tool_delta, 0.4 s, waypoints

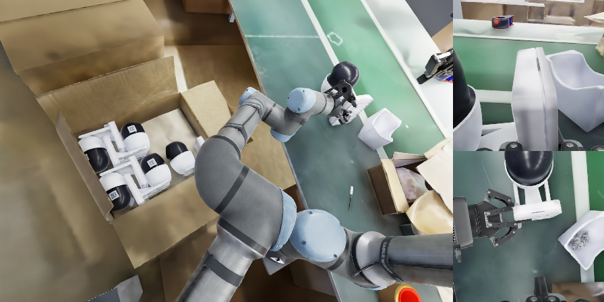R 664 385 437, -1 100 0, 99 1 17, 0. L 635 641 488, 90 37 24, 29 -7 -96, 26. Camera 727, 22 90 38, 97 -24 0

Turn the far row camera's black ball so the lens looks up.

R649504584500500490500 L493499502500499499475
